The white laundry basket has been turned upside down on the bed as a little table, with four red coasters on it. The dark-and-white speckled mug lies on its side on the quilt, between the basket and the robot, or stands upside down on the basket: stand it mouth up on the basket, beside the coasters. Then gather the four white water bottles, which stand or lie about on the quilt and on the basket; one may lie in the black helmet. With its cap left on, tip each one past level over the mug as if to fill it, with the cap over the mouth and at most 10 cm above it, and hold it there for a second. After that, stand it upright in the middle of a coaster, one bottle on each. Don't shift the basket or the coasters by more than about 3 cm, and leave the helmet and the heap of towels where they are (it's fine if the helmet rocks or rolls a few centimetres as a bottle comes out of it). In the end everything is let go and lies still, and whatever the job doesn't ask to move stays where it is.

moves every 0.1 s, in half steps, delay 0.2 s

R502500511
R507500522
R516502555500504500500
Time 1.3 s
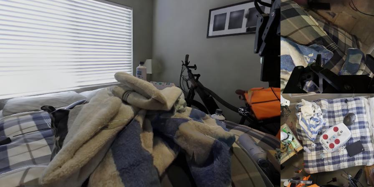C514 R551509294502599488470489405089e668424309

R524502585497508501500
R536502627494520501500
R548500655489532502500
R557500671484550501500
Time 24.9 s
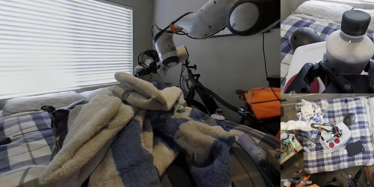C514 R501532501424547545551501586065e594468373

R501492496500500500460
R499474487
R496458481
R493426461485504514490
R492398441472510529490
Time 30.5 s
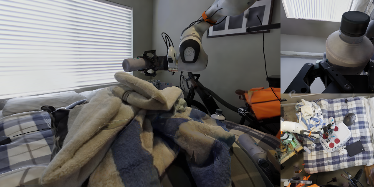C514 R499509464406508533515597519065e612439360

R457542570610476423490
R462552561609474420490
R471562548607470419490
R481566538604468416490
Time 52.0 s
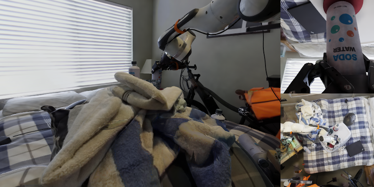C514 R533527514454567558423503436066e602458373

R509502480
R509508484
R507512490
R505510496
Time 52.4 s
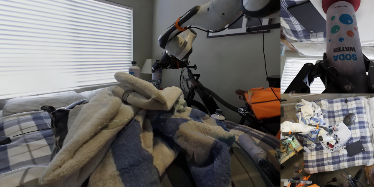C514 R533525511453567558424503435066e603456372

R502508501
R498502503
R497500505
R497498505
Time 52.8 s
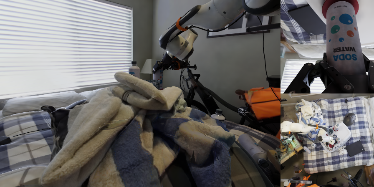C514 R534527510454568557424503435066e603455371

R497498505
R497498505
R497498505
R497498505
R497498505
R497498505
R497500505500500500523
R497502505500500500523
R498504503500500500523
R498506503500500500516
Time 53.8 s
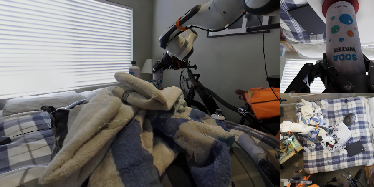C514 R534526510454567557424503435072e603455371

R502504501498500499506
R504500498
R511488488
R519478479
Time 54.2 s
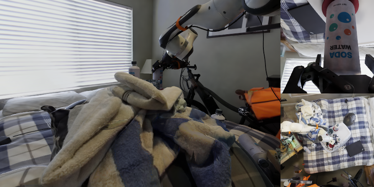C514 R534526511454567558424503435089e603455371

R538452456
R555428431
R584424400488500499500
R605430373481500499500
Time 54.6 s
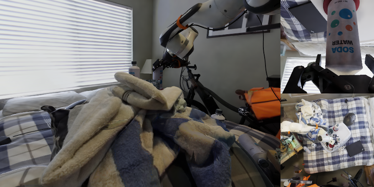C514 R536521510454566559423503436089e605451368

R630460352463502497500
R646488336449504496500
R657518329437510496500
R661536327433516495500
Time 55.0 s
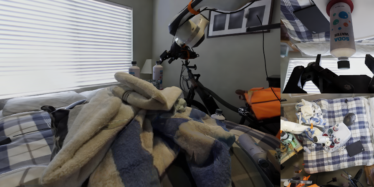C514 R549511499454571553423497437089e614438359

R659550330434520493500
R655558333438524491500
R650564336444526490500
R648568340448530488500
